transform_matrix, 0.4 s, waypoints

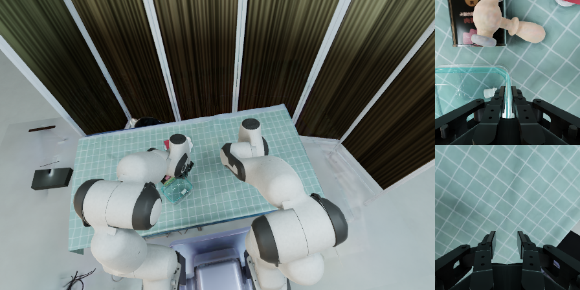R 411 -192 200, -1 -1 -100, -75 -66 1, 30. L 422 126 100, -6 6 -100, 63 -77 -8, 9. Camera -114 -23 1216, 54 -3 -84, -9 -100 -1
right matrix: 0.660 -0.752 -0.007 0.411 -0.752 -0.659 -0.013 -0.192 0.005 0.014 -1.000 0.200; gripper: 0.030
left matrix: 0.776 0.629 -0.055 0.422 0.631 -0.774 0.056 0.126 -0.007 -0.079 -0.997 0.100; gripper: 0.009

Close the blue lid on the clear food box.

right matrix: 0.657 -0.754 -0.007 0.412 -0.754 -0.657 -0.002 -0.189 -0.003 0.007 -1.000 0.200
left matrix: 0.763 0.642 -0.074 0.426 0.647 -0.758 0.085 0.122 -0.001 -0.113 -0.994 0.097; gripper: 0.000
